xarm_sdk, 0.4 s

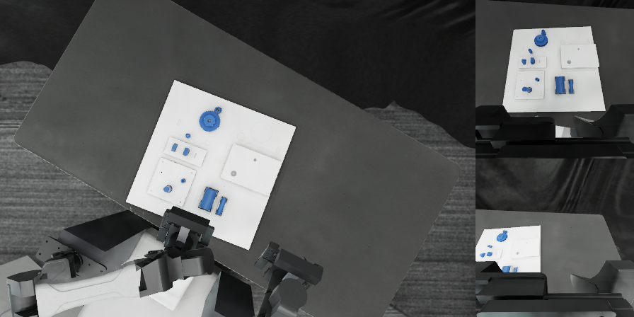R 337 -246 227, 74 1 -67, 2 -100 1, 74. L 257 -8 120, 54 8 -84, 11 -99 -3, 74. Camera 442 -57 1194, 4 2 -100, 47 -88 0
right.set_servo_cartesian([337.5, -245.8, 227.2, 179.2, -47.6, 2.0])
right.set_gripper_position(850)
left.set_servo_cartesian([256.9, -8.1, 120.1, -178.2, -32.8, 5.3])
left.set_gripper_position(850)

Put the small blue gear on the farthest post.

right.set_servo_cartesian([337.4, -245.7, 227.4, 179.2, -47.6, 2.0])
left.set_servo_cartesian([254.8, -4.5, 137.0, -180.0, -34.9, 6.8])
left.set_gripper_position(849)
